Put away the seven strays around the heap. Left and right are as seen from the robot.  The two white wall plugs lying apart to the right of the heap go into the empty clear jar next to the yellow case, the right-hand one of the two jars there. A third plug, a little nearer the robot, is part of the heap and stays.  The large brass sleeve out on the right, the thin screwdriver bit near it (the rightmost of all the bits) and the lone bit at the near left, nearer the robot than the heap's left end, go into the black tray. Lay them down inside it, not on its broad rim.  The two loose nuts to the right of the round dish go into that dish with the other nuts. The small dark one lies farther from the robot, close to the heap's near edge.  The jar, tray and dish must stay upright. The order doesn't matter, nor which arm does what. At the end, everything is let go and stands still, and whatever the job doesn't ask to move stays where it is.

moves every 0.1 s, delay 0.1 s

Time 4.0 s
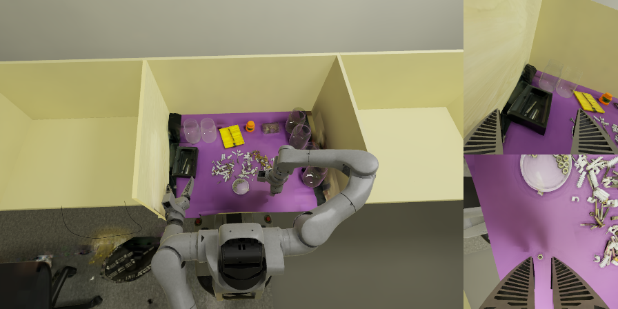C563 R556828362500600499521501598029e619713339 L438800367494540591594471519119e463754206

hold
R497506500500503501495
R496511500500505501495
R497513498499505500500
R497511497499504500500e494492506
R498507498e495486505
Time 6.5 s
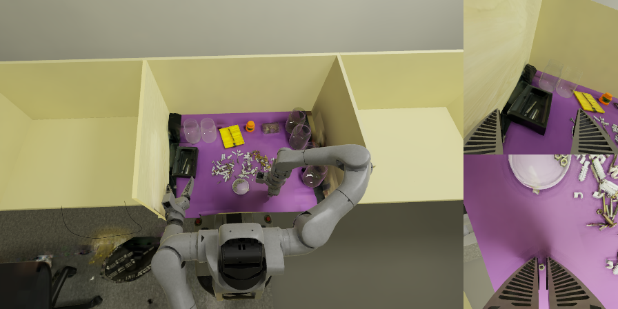C563 R555836362499600499528501596013e616708343 L438800367494540591594471519119e463754206

hold
hold
hold
hold
R501501500
R501502500
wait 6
R501501500500500500493
R501501500500500500493
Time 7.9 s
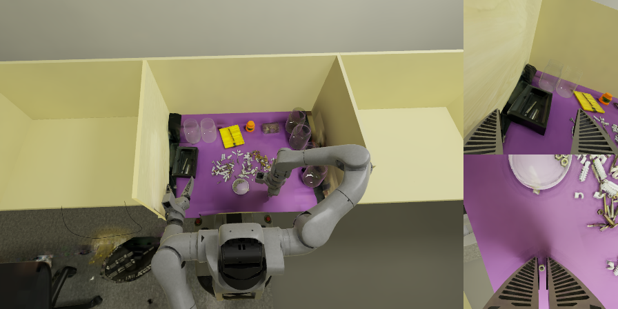C563 R554837362499600499528501596010e616708343 L438800367494540591594471519119e463754206

hold
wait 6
R499487499
R498474500500499500500
R488472505500491499500
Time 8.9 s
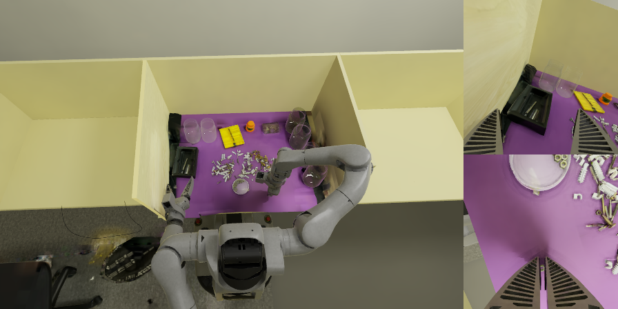C563 R554834362499600499528501596007e615707343 L438800367494540591594471519119e463754206

R479478509501485499500
R476488511501482499500
R474496510500481499500
R471499510500481500500
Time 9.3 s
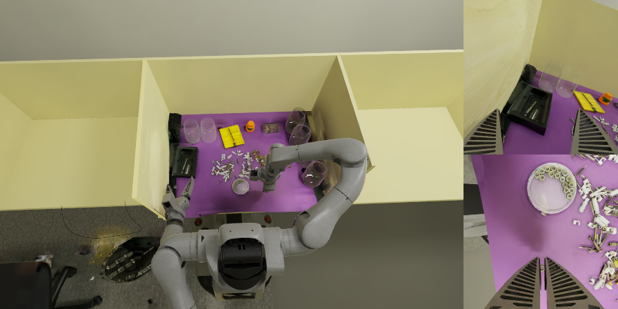C563 R546827365499600499507501600007e609702347 L438800367494540591594471519119e463754206

R469500509500481500500
R469500509500481500500
R469500509500481500500
R469499509500481500500
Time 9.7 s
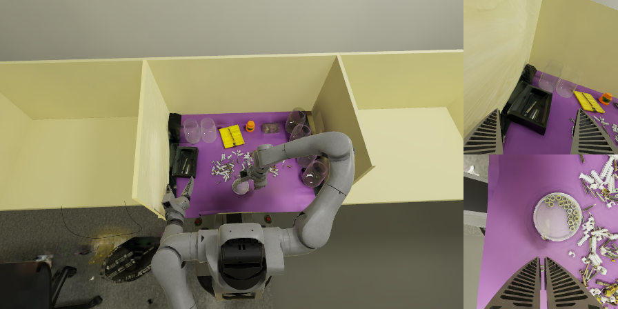C563 R534827369500600499480501598007e598699354 L438800367494540591594471519119e463754206

R469499509500482500500
R480499506500489500500
R483501505500491500500
R482503506500489500500
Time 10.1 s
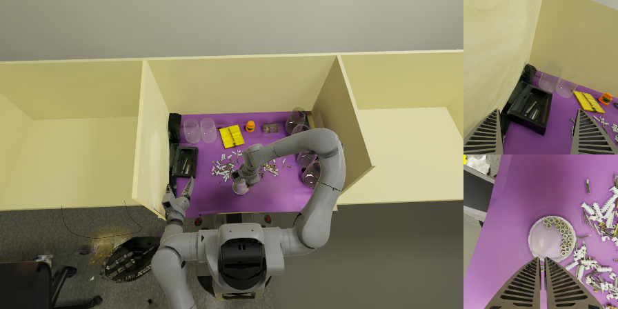C563 R524827372500600499461501592007e589697358 L438800367494540591594471519119e463754206

R483504504500489500500
R489503502500493500500
R494506501500496500500
R497508500
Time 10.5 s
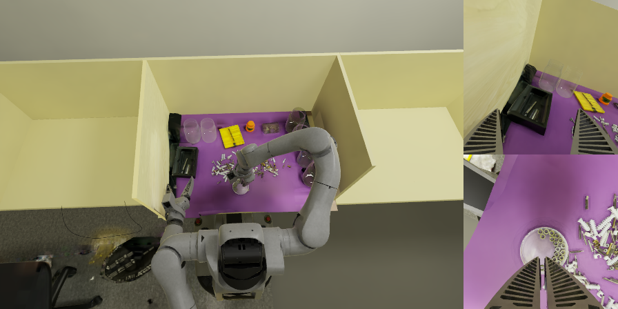C563 R518829374500600499450501586007e584697359 L438800367494540591594471519119e463754206

R499508499e500510502
R499507501e501509502
R499506501500499500500
R499505502
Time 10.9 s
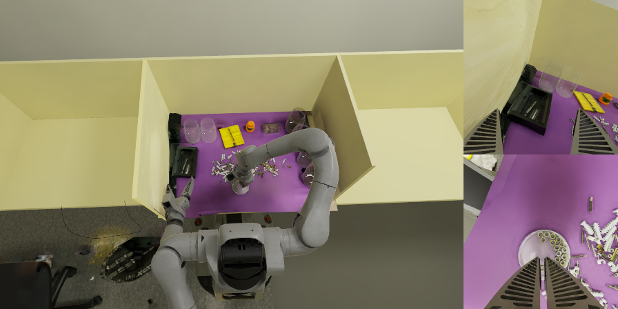C563 R518832374500600499448501586007e583700360 L438800367494540591594471519119e463754206

R499505500
R499505500
R499503500
hold
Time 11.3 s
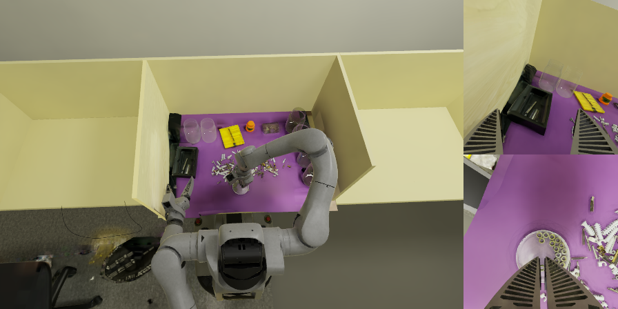C563 R517834374500600499448501585007e583702360 L438800367494540591594471519119e463754206

hold
hold
R500500501500499500511
R500500501500499500510
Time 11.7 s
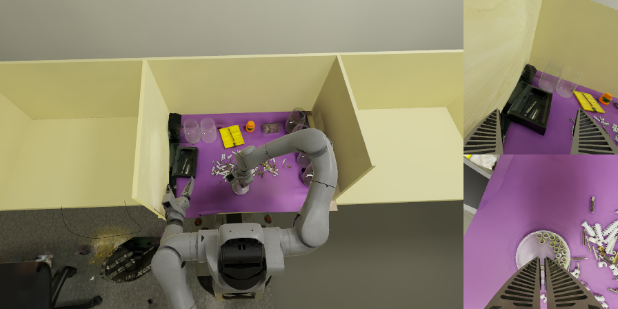C563 R517834374500600499448501585008e583702361 L438800367494540591594471519119e463754206

R500499500500500500507
hold
hold
hold
R503490501500497500518
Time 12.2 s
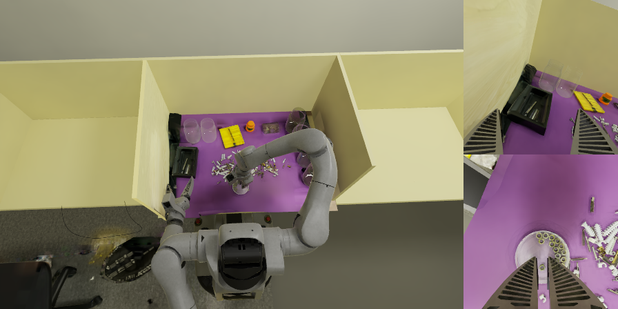C563 R517834374500600499447501585016e583701360 L438800367494540591594471519119e463754206

R505480503500494500518
R509482507500489500509
R512489509501485500500
R513494508500483500500
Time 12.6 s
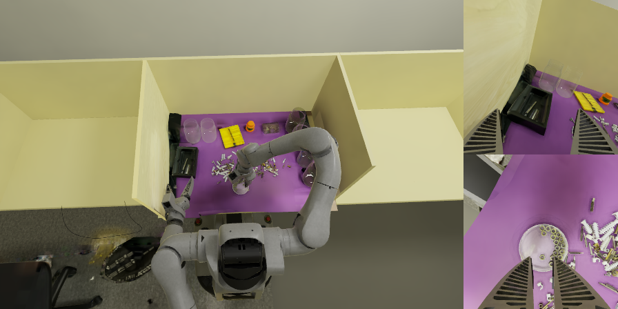C563 R520829376501600499438501578033e586696358 L438800367494540591594471519119e463754206

R513496508500482501500
R513497510500483501500e515498493
R513497509500483500500e514500494
R514499508500483500500
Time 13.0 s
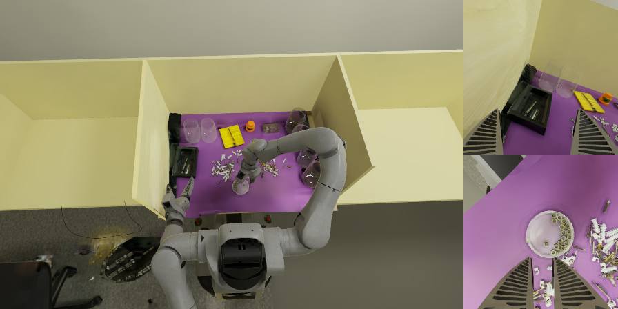C563 R526827380501600500419501559033e591693356 L438800367494540591594471519119e463754206

R514499508499483500500
R514499509499483500500
R515499510500483501500
R516502509500484501500
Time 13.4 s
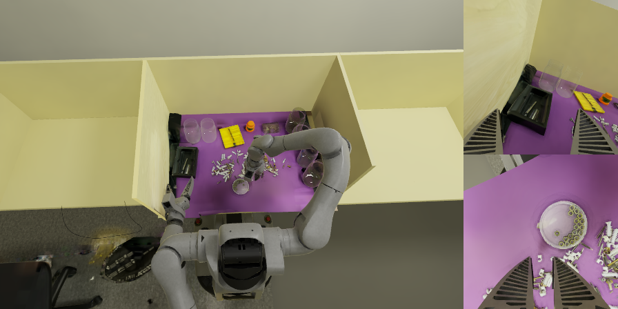C563 R532827384501600500407501537033e595693354 L438800367494540591594471519119e463754206

R514503509500487500500
R512504507500490500500
R506503504499495501500e505507499
R504505502499498501500e505508500
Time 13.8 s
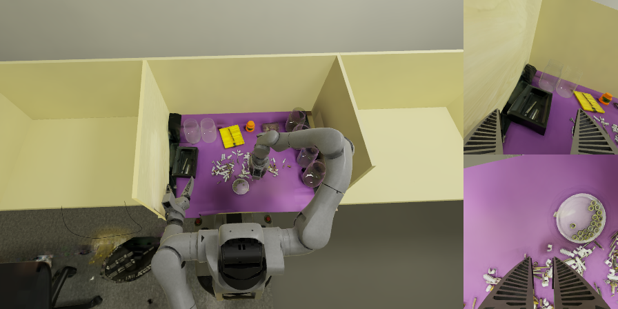C563 R537828388501600500402501521033e597694353 L438800367494540591594471519119e463754206

R504506502
R504506502
R504506502500499500500
R504506501
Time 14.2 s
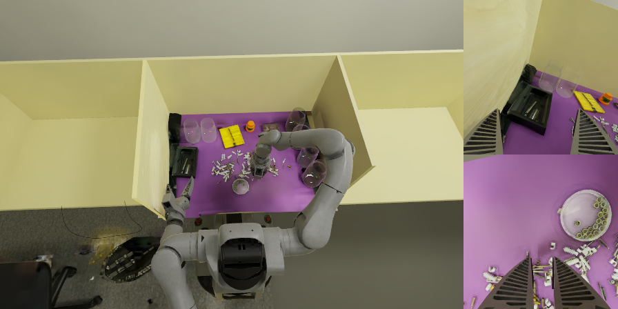C563 R539830389501600500402501519033e598696353 L438800367494540591594471519119e463754206

R504505501
R504505501500499500500
R503504501
R501503500
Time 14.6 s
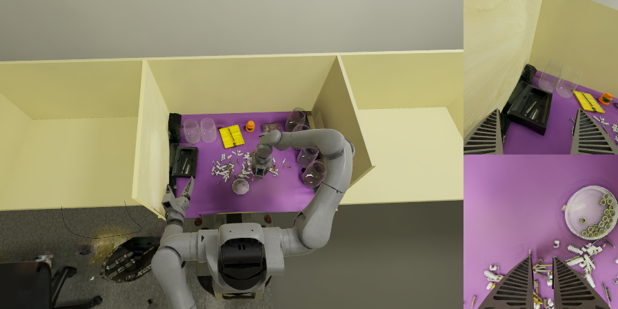C563 R540832390501600500402501518033e598697353 L438800367494540591594471519119e463754206

R500502500
hold
hold
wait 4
R501504499499498500481
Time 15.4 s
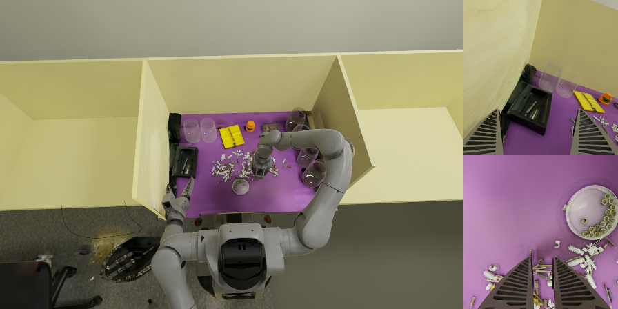C563 R540832390501600500402501518033e598697353 L438800367494540591594471519119e463754206

R501507499499497500481
R500508499500497500492
R500506499
R500505498
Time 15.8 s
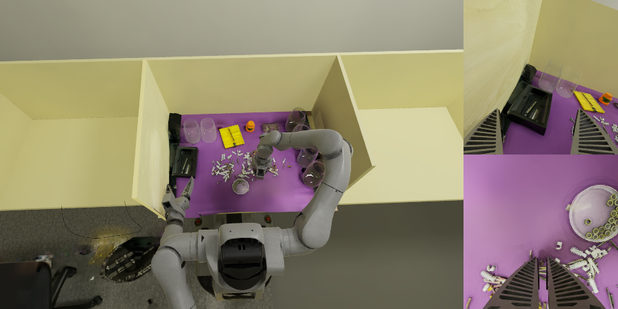C563 R541834390501600500401501514013e598699354 L438800367494540591594471519119e463754206

R500506499
R500505500
R500503501
R500502502
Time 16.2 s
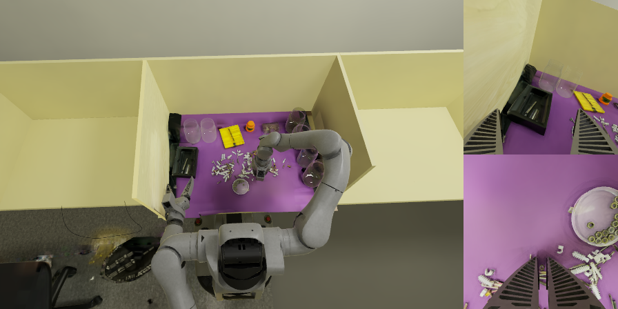C563 R540836389501600499401501514013e598700354 L438800367494540591594471519119e463754206

R500502502
R501502503
R501501503
R501501503
R501501503
R501501503
R501501503
R501501503
R501501503
R501501503
R501501503500501500493
R501501503500501500493
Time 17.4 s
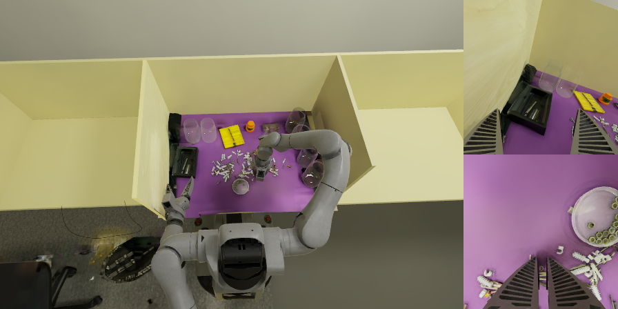C563 R540837389501600499401501514010e598700354 L438800367494540591594471519119e463754206

R501501502
hold
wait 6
R501494500501500500512
R501487500501500500512
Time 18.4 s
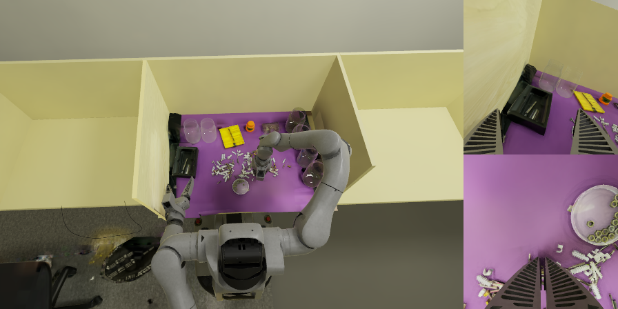C563 R540837389500600499401501514007e598700354 L438800367494540591594471519119e463754206

R501486502501503500525
R501490502500505500519
R500495502500503499509
R500497502
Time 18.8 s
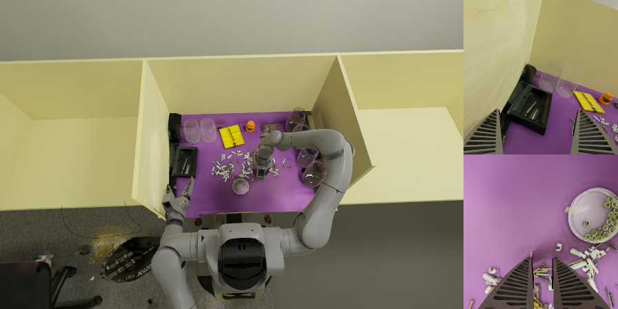C563 R541833389501600499401501517033e599698353 L438800367494540591594471519119e463754206

R499497503
R499497503
R499497503
R498498502
R499499502
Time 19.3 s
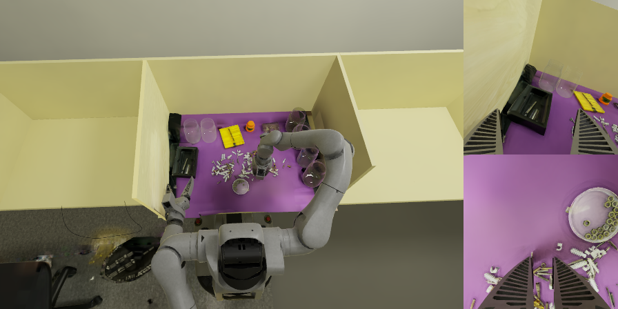C563 R541833389501600499401501517033e599698353 L438800367494540591594471519119e463754206

hold
hold
hold
R499501501495500502467
R499502501491500503467
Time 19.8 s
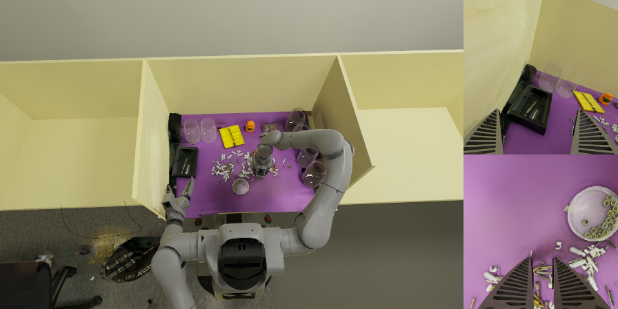C563 R540832390501600498402501518023e598698354 L438800367494540591594471519119e463754206

R500505498489500502487
R500505496489500502500
R500507496493499501500
R500509496
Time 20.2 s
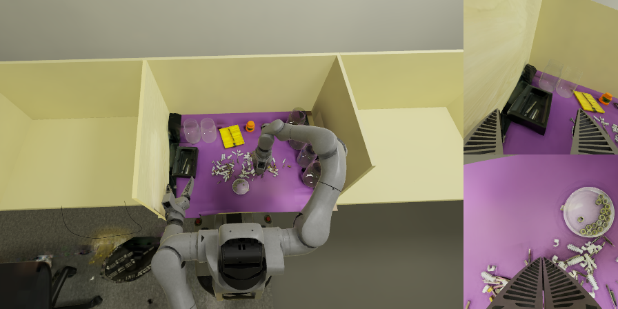C563 R540833391498599486402501518000e595704356 L438800367494540591594471519119e463754206

R499506496
R499504497
R499504497
R500504497
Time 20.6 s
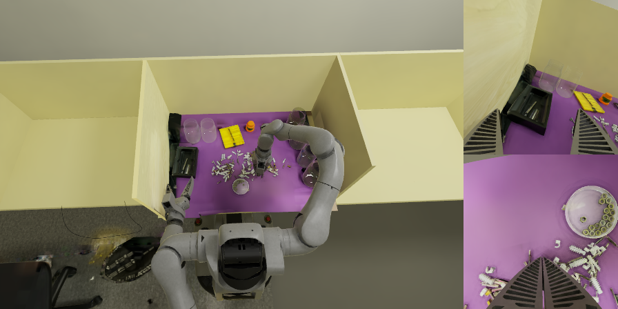C563 R540835391498599484402501518000e594706357 L438800367494540591594471519119e463754206

R500503498
R500503498
R500503498
R500502498
R500502498
R500502499
R500502498
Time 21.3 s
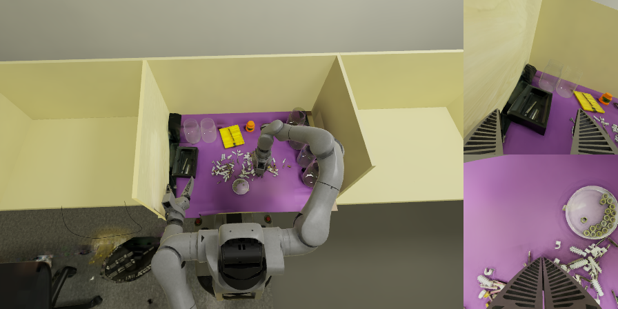C563 R540836390498599484402501518000e594707357 L438800367494540591594471519119e463754206

R500501499
hold
R499501496
R498500492
R497500490
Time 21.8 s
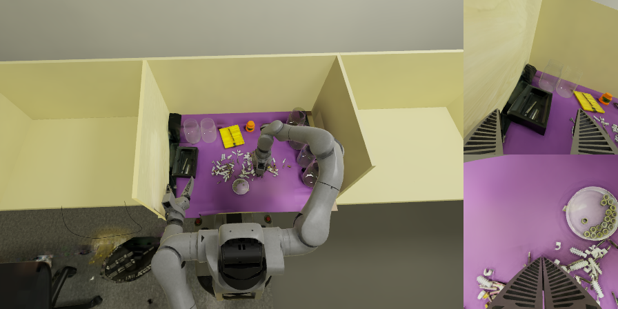C563 R540836389498599484401501517000e594706357 L438800367494540591594471519119e463754206

R498501492
R499501493
R499500492
R500500495
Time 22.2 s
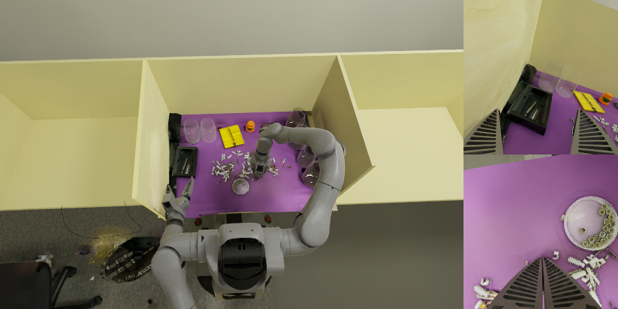C563 R538836386498599484401501517000e595705357 L438800367494540591594471519119e463754206

R502501498
R502496500
R502492501
R503492503503505499534
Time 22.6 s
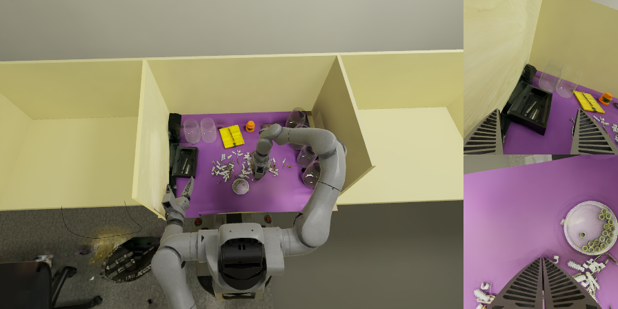C563 R538835385498599484401501517000e596704356 L438800367494540591594471519119e463754206

R503495504506509498534
R502496506508511497522
R501495507508512497500
R502495506507511498500e508493493
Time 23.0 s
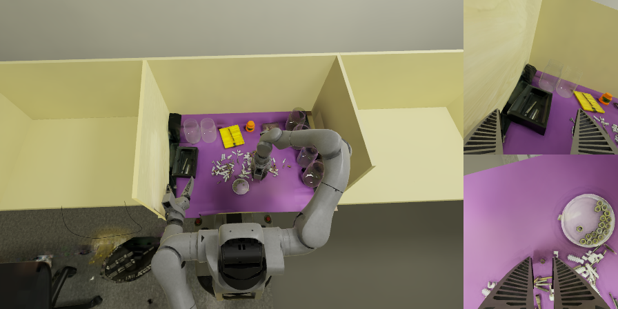C563 R539833386499600492404502528033e598700354 L438800367494540591594471519119e463754206

R503496506507509498500e507495494
R502497504504505499500
R501497503
R500498503
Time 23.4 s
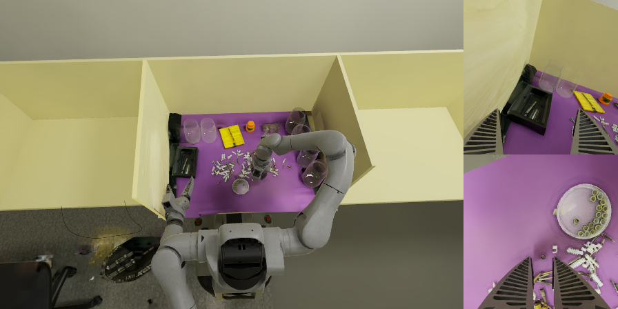C563 R539833387501600499407501537033e600698353 L438800367494540591594471519119e463754206

R500499502
R500499502
R500499502
R500499502
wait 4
R498502497500497500481
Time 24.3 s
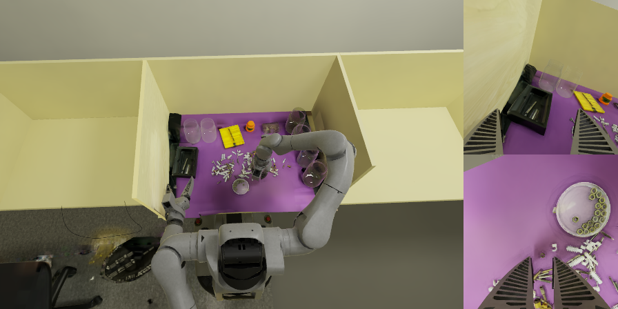C563 R540832387501600499407501537033e600698353 L438800367494540591594471519119e463754206

R496504495500493500481
R497504494500494500493
R499506494499497500500
R501508496
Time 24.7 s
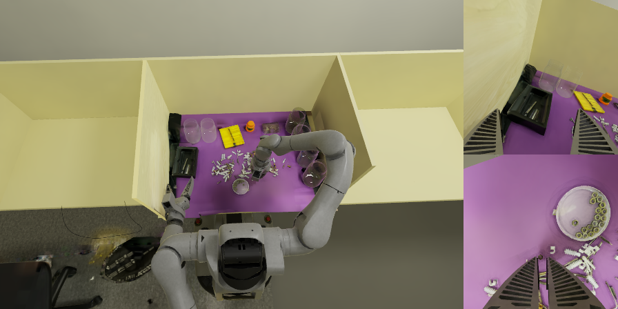C563 R538833387500600500405500532013e599698353 L438800367494540591594471519119e463754206

R501508497
R502508497
R502507498
R502506498
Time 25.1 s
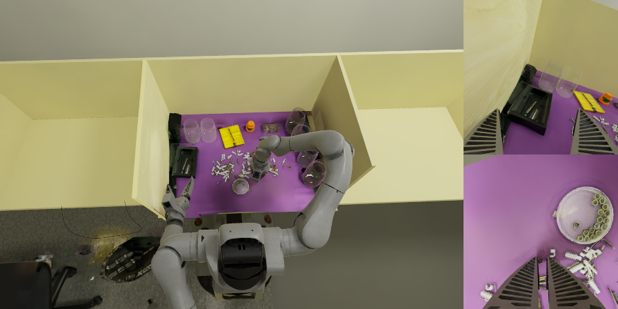C563 R538835386500600500405500532013e599699353 L438800367494540591594471519119e463754206

R503505499
R503504499
R503504499
R503503499
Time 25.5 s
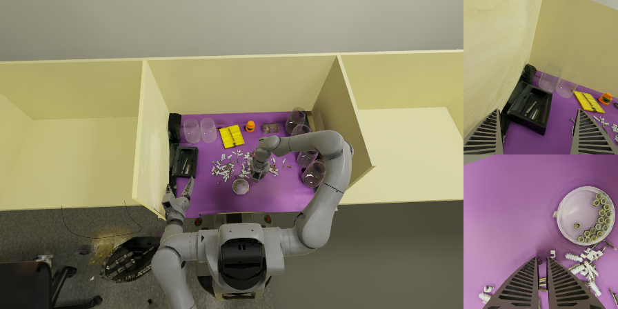C563 R538836386500600499405500531013e599699354 L438800367494540591594471519119e463754206

R503503499
R503503499
R503503499
R503502499
R503502500
R503502500
R503502499
R503493499500503499500
R503485499500505499500
R502486500500510499520
R500490501500514500520
